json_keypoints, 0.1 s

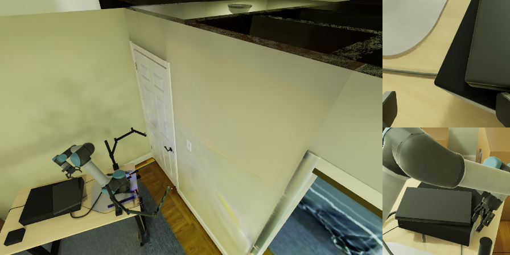R 468 -203 14, -54 36 -76, 81 49 -34, 85. Camera -422 1311 1686, -20 -75 -63, -97 26 0
{"arm": {"points": [533.0, -245.8, 105.5, 426.2, -228.4, 31.6, 510.7, -177.4, -3.9]}}

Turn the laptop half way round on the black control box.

{"arm": {"points": [517.7, -234.6, 108.3, 411.5, -213.1, 34.6, 497.9, -165.2, -1.0]}}
